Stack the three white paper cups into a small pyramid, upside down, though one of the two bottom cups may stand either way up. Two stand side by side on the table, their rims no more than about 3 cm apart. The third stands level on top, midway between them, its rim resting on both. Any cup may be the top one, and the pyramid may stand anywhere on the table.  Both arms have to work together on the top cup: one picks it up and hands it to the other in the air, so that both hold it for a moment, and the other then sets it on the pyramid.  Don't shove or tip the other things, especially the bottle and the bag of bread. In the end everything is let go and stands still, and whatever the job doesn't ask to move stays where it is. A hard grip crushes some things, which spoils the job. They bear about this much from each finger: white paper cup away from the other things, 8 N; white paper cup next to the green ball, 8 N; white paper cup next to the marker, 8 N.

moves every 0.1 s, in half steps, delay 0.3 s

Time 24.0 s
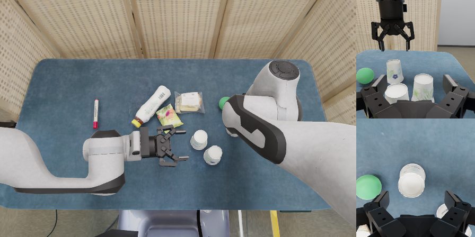C568 R557683327500600500511500401085e552554230 L505675303598515510510500401085e381580252

R497534516 L500500506
R497534516
R497532516
R497524516
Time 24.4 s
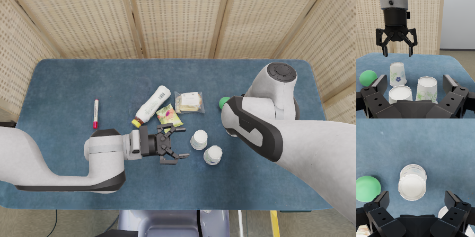C568 R557686327500600500511500401085e552555232 L505675305599512512512499401085e379583253

R497518516
R497514516
R497512516
R497512516
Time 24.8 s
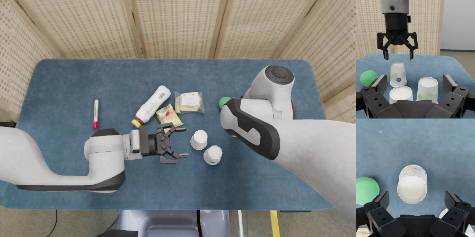C568 R557689327501600500511500401085e552556233 L505675305599512512512499401085e379583253

R496512513
R499510510
R500506506
hold
